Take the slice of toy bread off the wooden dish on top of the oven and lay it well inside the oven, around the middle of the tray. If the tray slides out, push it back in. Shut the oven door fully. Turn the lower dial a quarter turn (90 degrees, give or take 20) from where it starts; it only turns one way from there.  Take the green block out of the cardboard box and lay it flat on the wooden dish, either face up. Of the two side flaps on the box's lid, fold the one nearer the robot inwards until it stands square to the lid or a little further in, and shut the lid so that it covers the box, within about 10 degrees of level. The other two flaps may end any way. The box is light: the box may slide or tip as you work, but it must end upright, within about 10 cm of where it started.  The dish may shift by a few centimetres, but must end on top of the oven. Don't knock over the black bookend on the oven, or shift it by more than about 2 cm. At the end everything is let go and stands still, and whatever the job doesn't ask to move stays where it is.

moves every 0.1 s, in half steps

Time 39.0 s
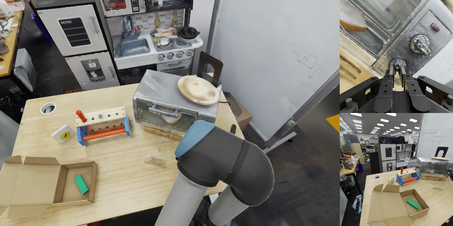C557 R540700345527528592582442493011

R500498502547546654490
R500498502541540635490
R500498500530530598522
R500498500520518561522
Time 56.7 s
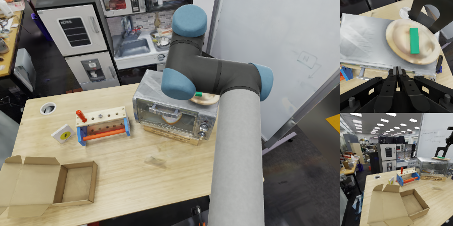C557 R516627368504595530599500487001

R495496497
R496496499
hold
hold
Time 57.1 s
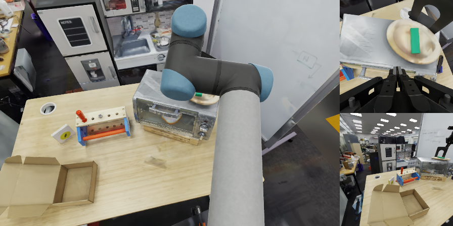C557 R515626368504595531599500487001

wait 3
R494504501
R474514503500500498499
R440528505499498496499
R399548506499498492499
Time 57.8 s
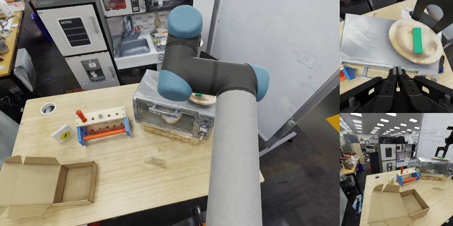C557 R512627368504595531599500487001

R354570505498496490499
R309590499499496486499
R267608484501494484499
R310590482501496486499
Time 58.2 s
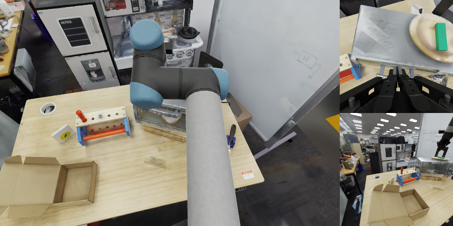C557 R491636368508595531599495489001

R284600465505494485499
R257608441507494484499
R303588449508494486499
R270602421512492486499
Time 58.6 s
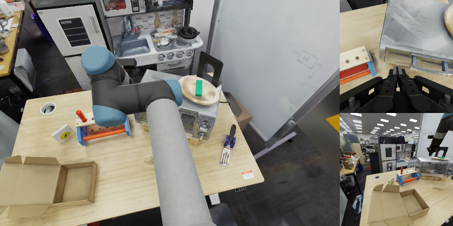C557 R464647363513593534599489491001

R243612389516492485499
R291592404514492489499
R266602368520492488499
R330576395515494493499
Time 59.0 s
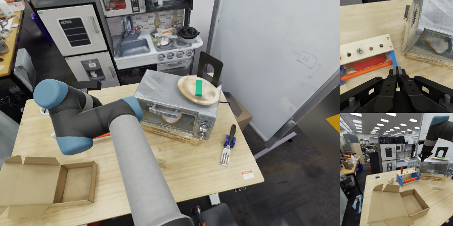C557 R437658351517590541599485494001

R302588356521492492499
R281598315526488495499
R322582342522490496499
R309588301528488499499
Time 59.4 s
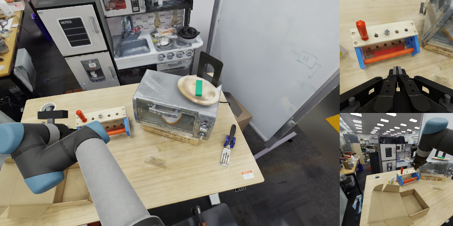C557 R413668333517585549598483496001

R364566348520490500499
R355574309527488503499
R352578271530486507499
R384564310525488505499
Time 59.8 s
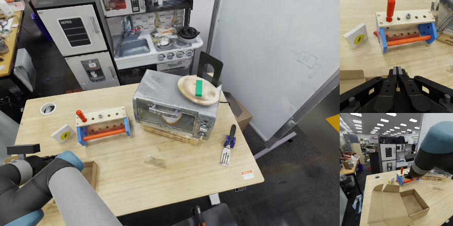C557 R394676310513580559599485499001

R384568279528486509499
R397566263531486513499
R424554309525488512499
R432554295525486514499
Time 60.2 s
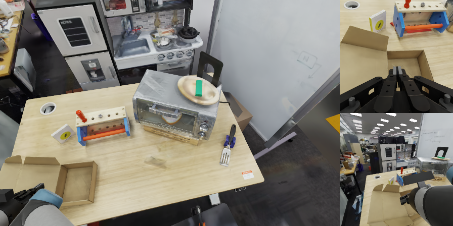C557 R381683284506572569599489503001

R445550292523486516499
R455548291524484518499
R465544301522486518499
R477536331519486517499
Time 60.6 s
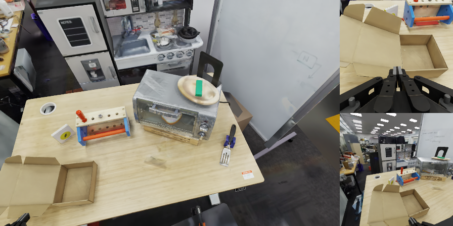C557 R375688260496566575600496509001

R487528374514490512499
R495520420510494508499
R500514453505496503499
R502510477
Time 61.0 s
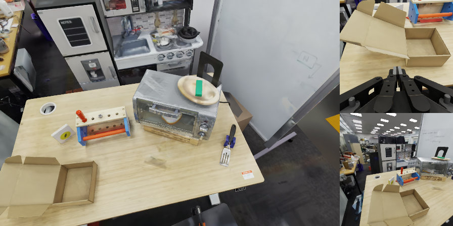C557 R374690248491562578599500512001

R502508489
R501508496
R502506500
R502506500
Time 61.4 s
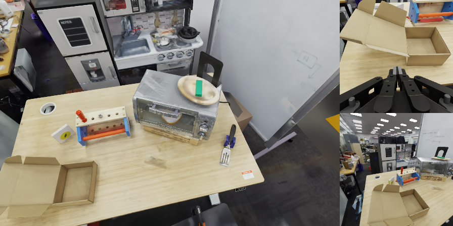C557 R374691247490562578599500512001

R502504502
hold
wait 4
R494506509502500502499
R489514516
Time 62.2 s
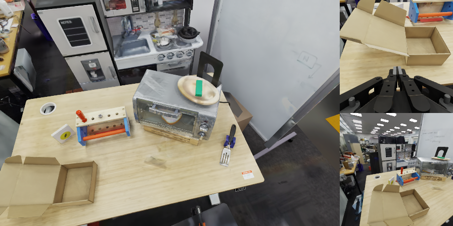C557 R374691247490561578599500512001

R486522523504502501499
R483526528
R481528532506502501499
R483526530
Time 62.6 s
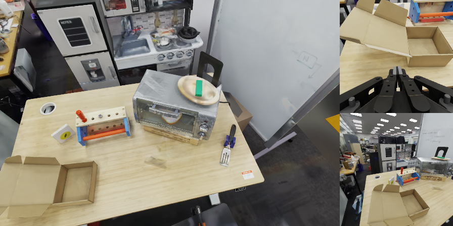C557 R372694250491560579599500512001

R481524530
R481524530506500501499
R482522534
R483520538
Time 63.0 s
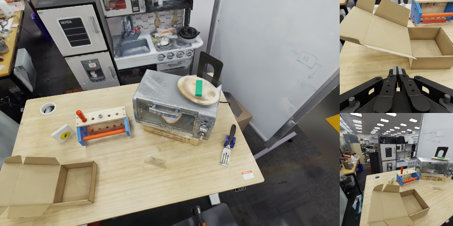C557 R370698253491558581599500512001

R485516539
R488512543
R490508543
R490504545
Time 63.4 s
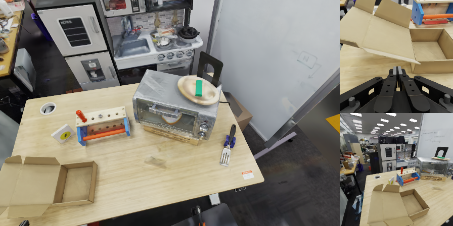C557 R369700258491558581599499512001

R495490548
R499478549
R501474549
R503472548
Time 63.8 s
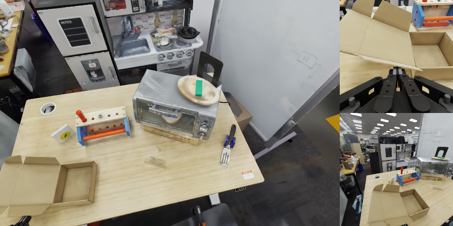C557 R369699264491558581599499512001

R500472547
R500474545
R498478543
R495480542
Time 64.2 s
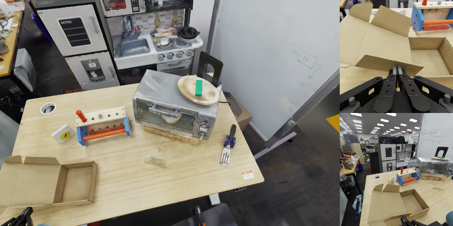C557 R370697269491558581599499512001

R495482540
R493484540
R490490520507500503499
R486498503513500504499
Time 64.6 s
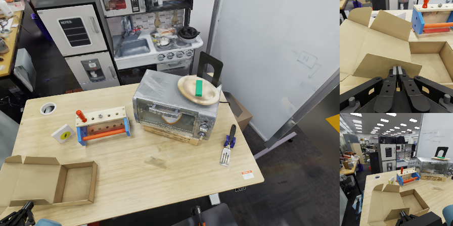C557 R369695273491557582599499512001

R483506485519500505499
R483510473521500504499
R480516471519500503499
R479522473517500503499
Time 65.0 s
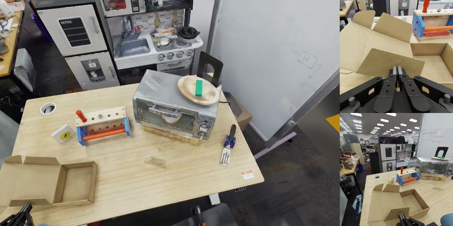C557 R368697271490550586599499511001

R474528480511500502499
R473532485507500503499
R470536489
R470538493
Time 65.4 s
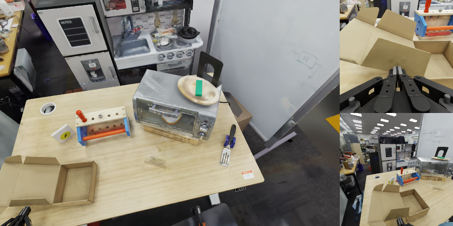C557 R365701269490547588599500511001

R469538496
R471536495
R471536497
R471534499
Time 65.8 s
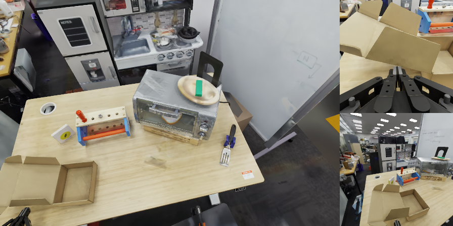C557 R362705269490547588599500511001

R471532509
R473528517
R475520527
R478516537
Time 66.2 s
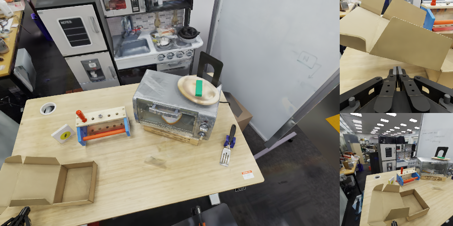C557 R359709271490547588599500511001

R481510542
R484508544
R491492540
R498476535
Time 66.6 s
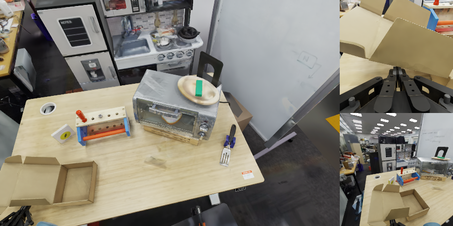C557 R357710276490547588599500511001

R509452527
R520432519
R531416513
R540408509
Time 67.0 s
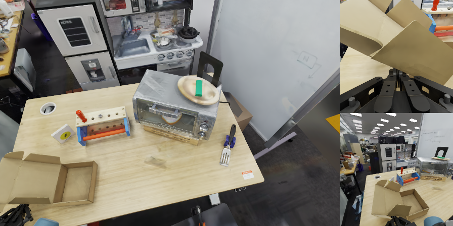C557 R359704278490547588599500511001

R552410509
R563414509
R563428509
R560440507
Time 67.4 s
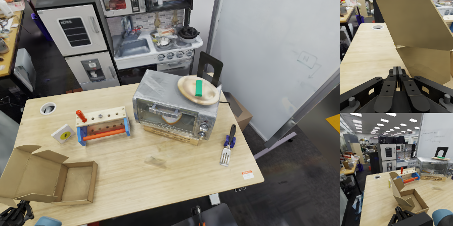C557 R366694279490547588599500511001

R554454506
R552464505
R548470505
R546474506
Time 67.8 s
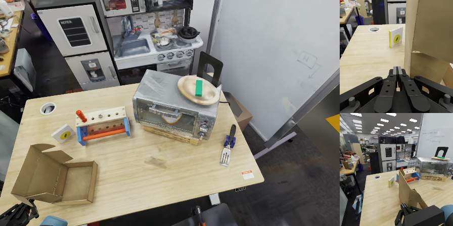C557 R372690280490547588599500511001

R544478506
R544482506
R546486506
R546488506
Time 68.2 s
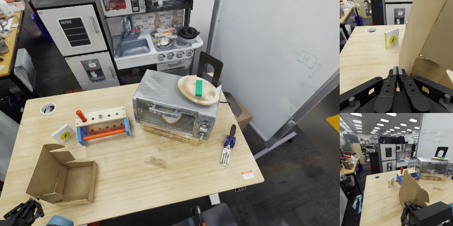C557 R378689281490547588599500511001

R546490506
R546494506
R546496506
R546500506
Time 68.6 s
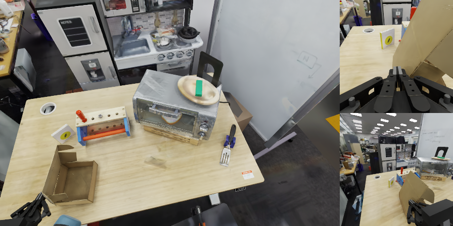C557 R384689281490547588599500511001

R546504506
R543506504
R543510504
R543512504
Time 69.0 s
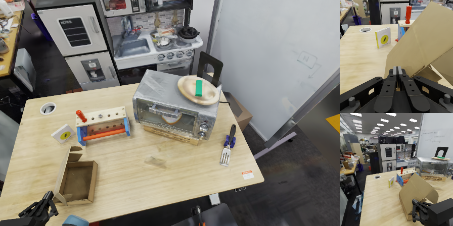C557 R389690282490547588599500511001

R542514505
R540516505
R538520505
R536522506
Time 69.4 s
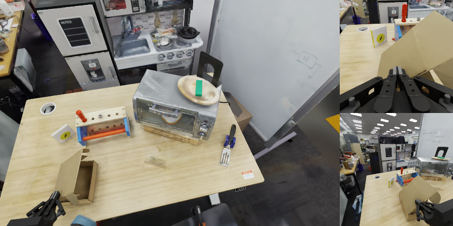C557 R394692282490547588599500511001

R533528504
R533530504
R531536504
R529538503
